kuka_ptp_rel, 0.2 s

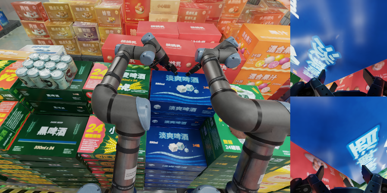R joints -95 -120 -62 -87 128 123, 708 -276 1226, 6 61 -79, -81 50 32, 88. L joints -100 -128 -50 -84 52 -134, 720 -176 1223, 0 -62 -79, 86 40 -32, 87. Camera -88 29 1857, 67 -1 -74, 1 -100 2

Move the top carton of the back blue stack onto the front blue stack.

R: PTP_REL {A1 0.00, A2 -0.01, A3 -0.22, A4 0.24, A5 0.00, A6 0.00}
L: PTP_REL {A1 0.00, A2 0.01, A3 -0.28, A4 0.27, A5 0.00, A6 0.00}
